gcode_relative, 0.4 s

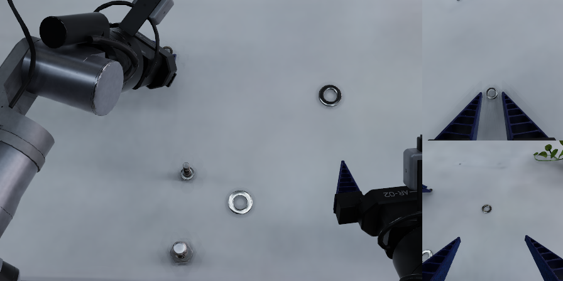R 346 -215 126, 81 14 -57, 15 -99 -2, 103. L 547 91 17, 52 -36 -78, -57 -82 0, 34. Camera 144 6 893, 28 1 -96, 3 -100 0

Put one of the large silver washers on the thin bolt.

T2 G91 G1 X0.2 Y0.4 Z-4.8 A0.0 B0.0 C0.5 S0.0
